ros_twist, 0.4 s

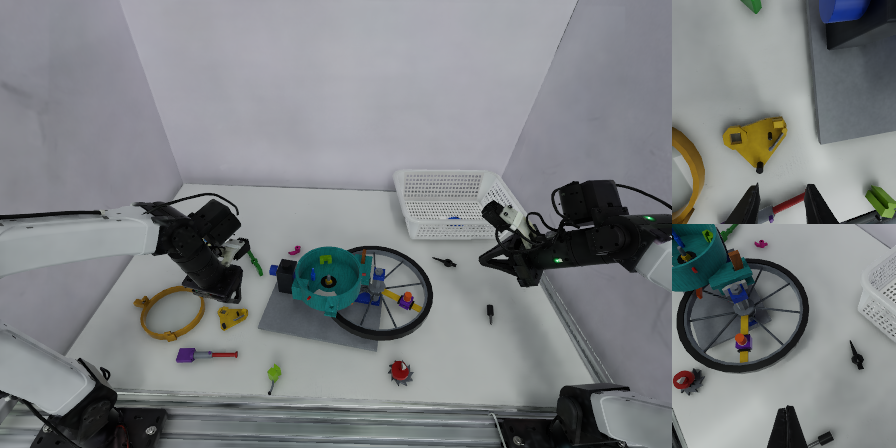R 249 -283 213, 43 59 -68, 81 -59 0, 0. L 232 229 95, 16 -17 -97, -31 -94 11, 24. Camera -174 11 666, 75 0 -66, 2 -100 2

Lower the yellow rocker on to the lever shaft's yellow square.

right_twist: {linear: {x: 0.000, y: 0.000, z: 0.000}, angular: {x: 0.00, y: 0.00, z: 0.00}}
right_gripper: {position: 0.000}
left_twist: {linear: {x: -0.001, y: -0.004, z: -0.039}, angular: {x: 0.08, y: 0.01, z: 0.09}}
left_gripper: {position: 0.023}
